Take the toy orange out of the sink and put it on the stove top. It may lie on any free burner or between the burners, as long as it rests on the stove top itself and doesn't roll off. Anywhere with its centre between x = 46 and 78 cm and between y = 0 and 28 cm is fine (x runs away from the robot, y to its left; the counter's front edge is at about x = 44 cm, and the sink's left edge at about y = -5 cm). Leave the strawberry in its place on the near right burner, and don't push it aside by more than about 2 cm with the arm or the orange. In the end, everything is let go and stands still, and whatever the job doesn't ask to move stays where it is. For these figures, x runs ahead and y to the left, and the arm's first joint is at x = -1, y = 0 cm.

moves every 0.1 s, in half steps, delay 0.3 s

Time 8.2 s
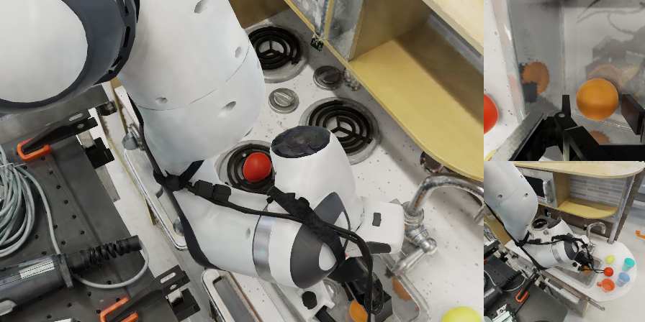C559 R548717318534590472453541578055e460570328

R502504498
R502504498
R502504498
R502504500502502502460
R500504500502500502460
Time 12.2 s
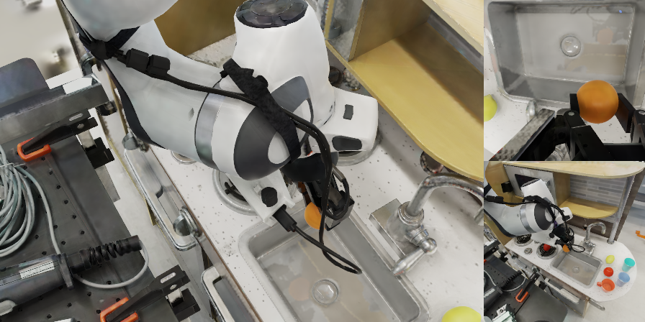C559 R528684341522596486448524582041e450533324

R427472532501502512490
R420474541502504514490
R432478526499504510490
R433482530499504510490
R431486532499504512490
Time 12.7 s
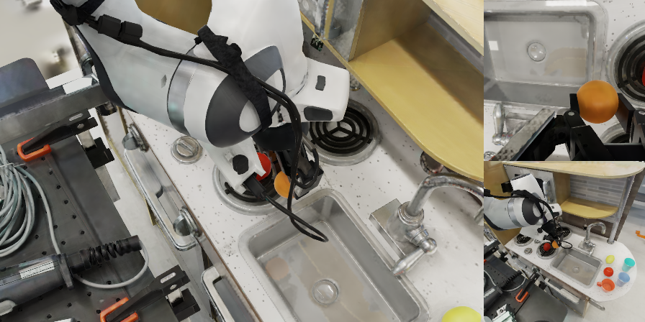C559 R518682351517598490447518583041e447529324

R424490543501504512490
R437490529499504510490
R439496531499502510490
R439502533499504510490
R434508544501504512490
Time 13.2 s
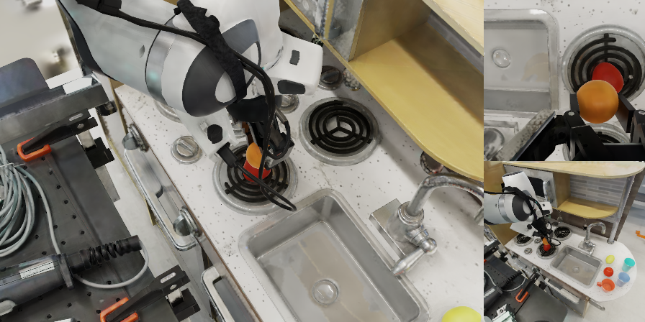C559 R507682364511599495446510583041e446528325

R445510530499504510490
R449524532499504510490
R454538535499504510490
R453548544499504512490
R464544536499504510490
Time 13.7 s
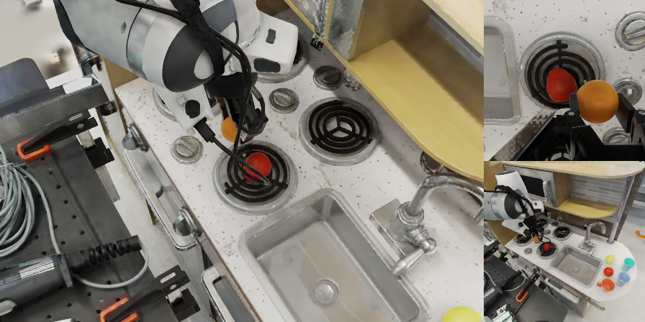C559 R498683375506600500445503583041e445528327

R473550529497504506490
R482552520494504503490
R486552516494504501490
R487546513494506501490
R491542509494506499490
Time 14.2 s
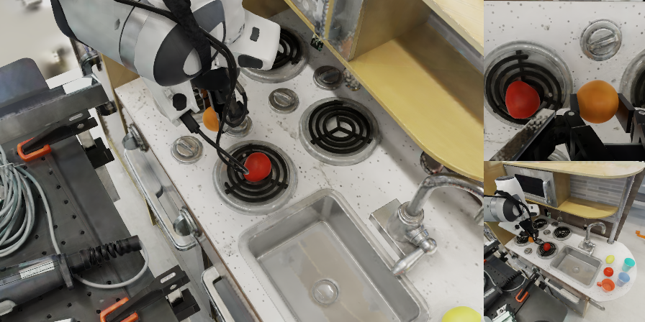C559 R491688383500600503445498583041e447533329

R496536502494508499490
R500532498494508497490
R502530496496508496490
R501524494496508496490
R501524494496506496490
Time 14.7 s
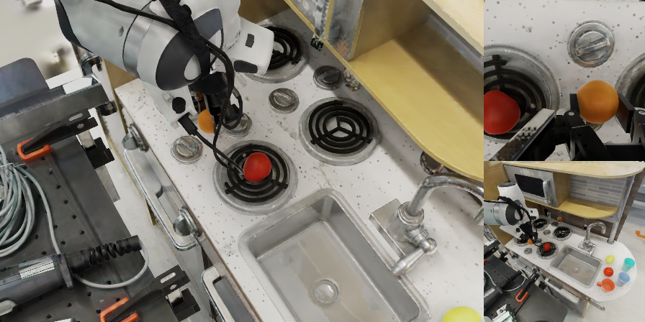C559 R488696387498600502444497583041e448539333

R501524492494506497490
R501520492494506497490
R501518490494506497490
R501514490496506496490
R501510490495506494490
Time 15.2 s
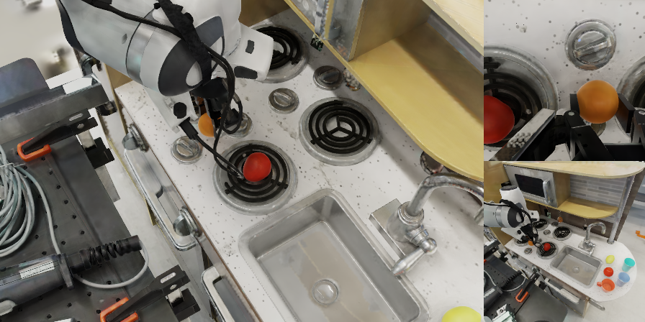C559 R488699387498600502444497583041e449542334

R503508490495506494490
R501506488494506497490
R501506488494506497490
R499506490496506496490
R499504492496504498490
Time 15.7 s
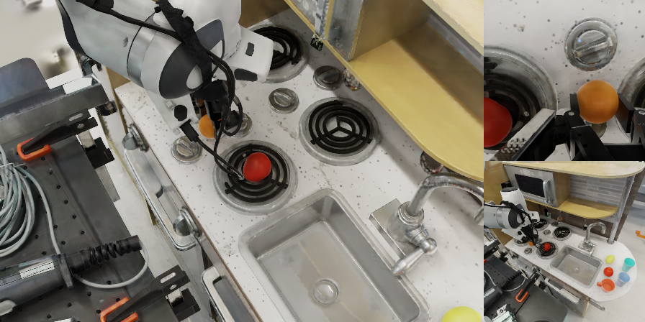C559 R488701388498600502444497583041e449543334

R498502496
hold
hold
hold
hold
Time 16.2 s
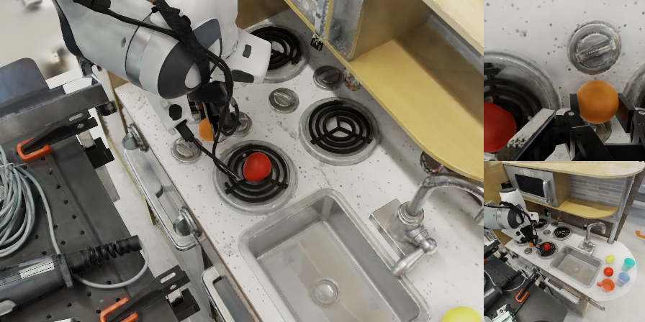C559 R488701387500600500446500584041e448543336

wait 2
R500498498500500500521
R500498498500500500521
R500498498500500500521
R500496498500500500514
R500482498500500500506
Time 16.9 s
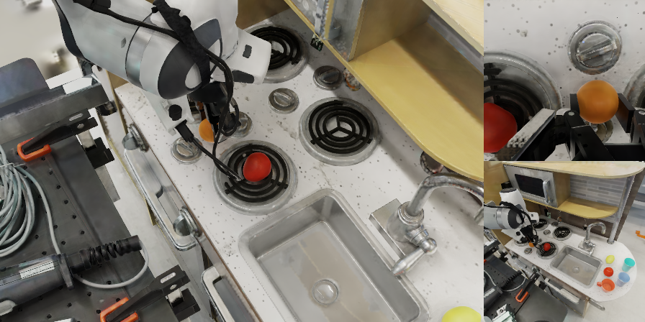C559 R488702387500600500447500584041e448543336

R500466498
R497426492
R493388489
R481370474
R471364461
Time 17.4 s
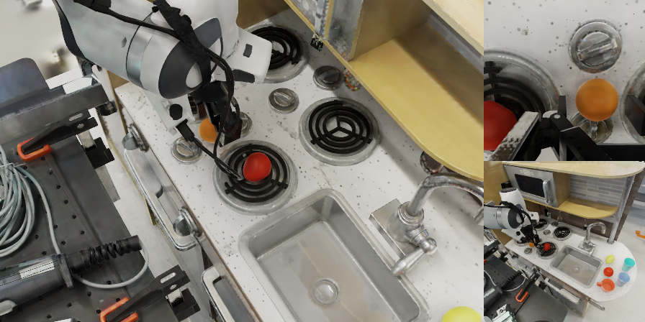C559 R489701387500600500446500584062e448542335

R469398461
R470436467
R473466477
R476484487
R481490492
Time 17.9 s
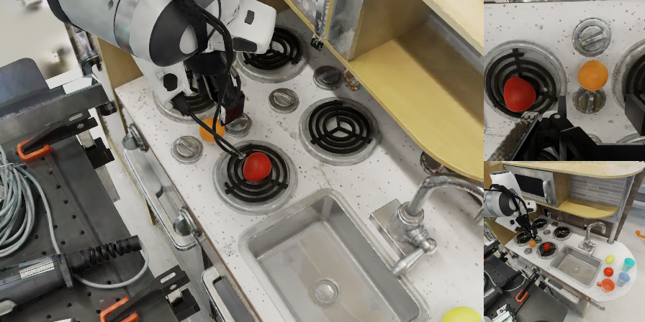C559 R490683385502600501447500585062e444529330

R485490494
R489488495
R493488495
R498490496
R498494498
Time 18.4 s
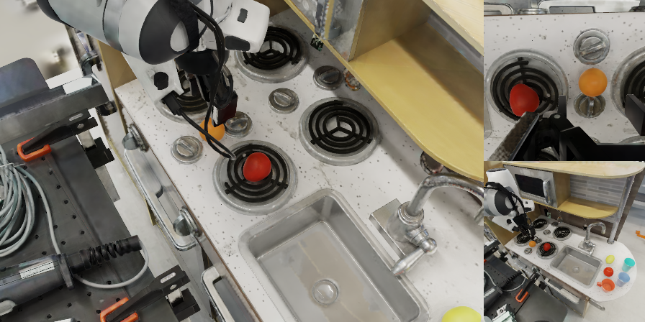C559 R487681383501600500447500585062e442526328

hold
hold
R500504502
R502504502
R502504504
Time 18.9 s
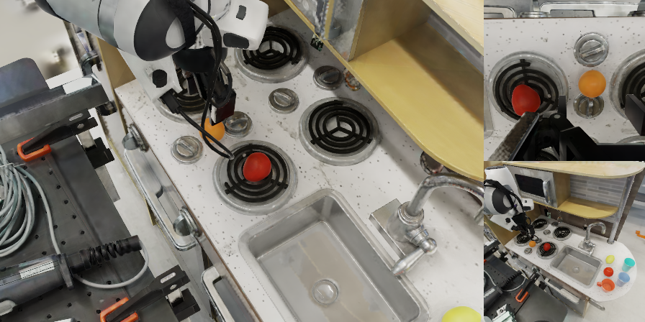C559 R486680382500600500446500584062e442525327

R502504504
R502504504
R502504504
R502504504
R502504504
R502504504
R502504504
R502504504
R502504504
R502504504
R502504502
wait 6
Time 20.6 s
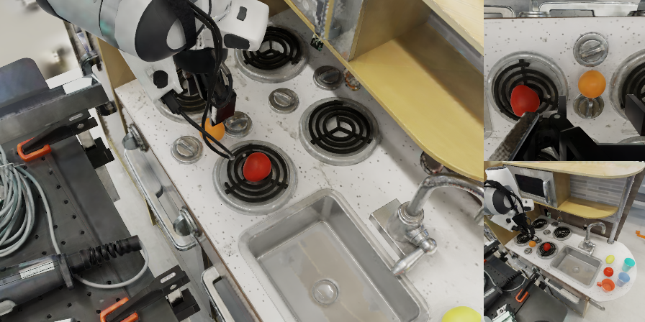C559 R486680382500600500446500584062e442525328

hold
hold
hold
hold
hold
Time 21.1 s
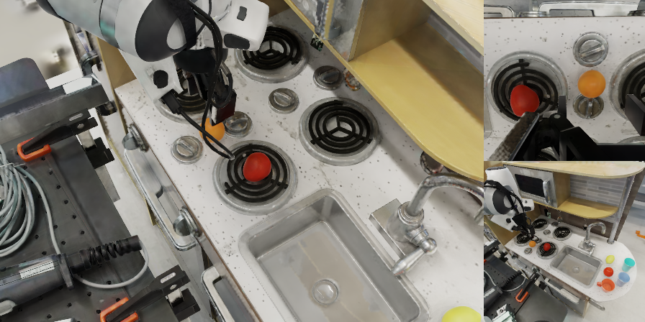C559 R486680382500600500446500584062e442525328

done
